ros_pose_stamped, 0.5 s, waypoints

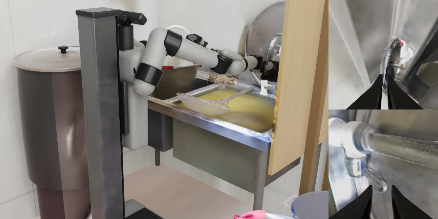R 734 -242 379, 78 4 -62, 62 3 78, 25. L 717 253 411, 52 45 -72, -80 -3 -60, 7. Camera -1024 -1238 954, 66 67 -36, 71 -70 0
right_pose: {position: {x: 0.7336, y: -0.2425, z: 0.3786}, orientation: {x: 0.619, y: 0.653, z: 0.318, w: 0.299}}
right_gripper: {position: 0.0249}
left_pose: {position: {x: 0.7169, y: 0.2532, z: 0.4113}, orientation: {x: -0.716, y: 0.590, z: -0.063, w: 0.368}}
left_gripper: {position: 0.0066}

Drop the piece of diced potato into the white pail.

right_pose: {position: {x: 0.7204, y: -0.2419, z: 0.4093}, orientation: {x: 0.618, y: 0.652, z: 0.319, w: 0.301}}
right_gripper: {position: 0.0242}
left_pose: {position: {x: 0.7226, y: 0.2550, z: 0.4185}, orientation: {x: -0.705, y: 0.597, z: -0.059, w: 0.378}}
left_gripper: {position: 0.0000}
